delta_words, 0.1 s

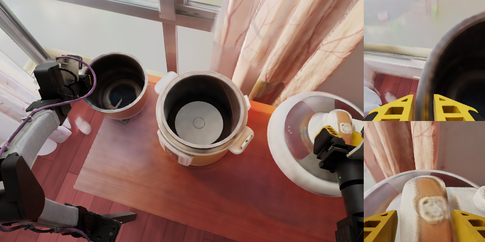R 342 463 147, 25 39 89, 96 -2 -26, 47. L -352 689 427, 1 60 80, 100 7 -7, 14. Camera 839, 0 93 35, 100 0 0

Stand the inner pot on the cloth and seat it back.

R up 10 away 3 tipaway 2 tipright 1 close 46 L down 3 away 6 tipaway 0 close 14
